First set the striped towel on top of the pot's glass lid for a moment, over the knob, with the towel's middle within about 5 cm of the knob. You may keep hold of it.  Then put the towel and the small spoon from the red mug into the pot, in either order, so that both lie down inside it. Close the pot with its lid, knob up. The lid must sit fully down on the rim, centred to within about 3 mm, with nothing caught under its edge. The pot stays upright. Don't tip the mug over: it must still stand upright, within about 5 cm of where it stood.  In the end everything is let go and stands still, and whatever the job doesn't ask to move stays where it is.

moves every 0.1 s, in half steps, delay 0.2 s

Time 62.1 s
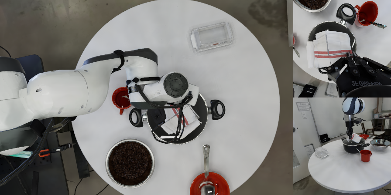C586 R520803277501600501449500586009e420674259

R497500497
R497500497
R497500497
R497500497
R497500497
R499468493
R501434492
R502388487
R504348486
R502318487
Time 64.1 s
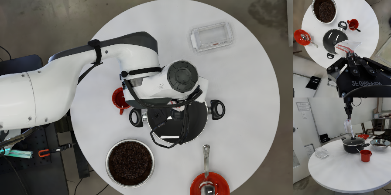C586 R514753280499600502450497586009e402657253

R411486534496498495491
R414486535498498494491
R409486541498498491491
R424482534498498491491
R421482537499498490491
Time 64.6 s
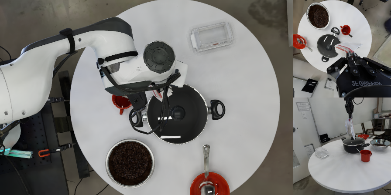C586 R499754288496600501450497586009e393652252

R418482539499498490491
R410484543499498490491
R424484534498498489491
R422482535498498489491
R419482535499498490491
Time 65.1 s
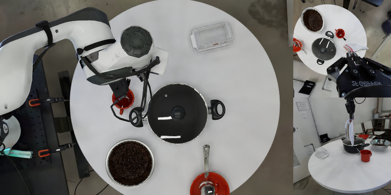C586 R486754297495600501450497586009e385649251

R412484542499498490491
R428484533501498489491
R425484535501498489491
R422486535501498489491
R413486540499498490491
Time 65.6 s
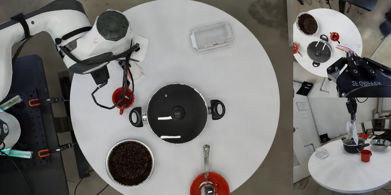C586 R473754305495600501450497586009e378646249

R428486533501498489491
R428496533501498489491
R428508533501498489491
R422520535501498489491
R437514528501498489491
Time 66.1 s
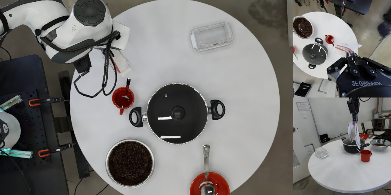C586 R460756313495600500450497586009e373645248

R452532520501498489491
R467550510501498489491
R472568508502498490491
R481558506501498492491
R488566505501496492491
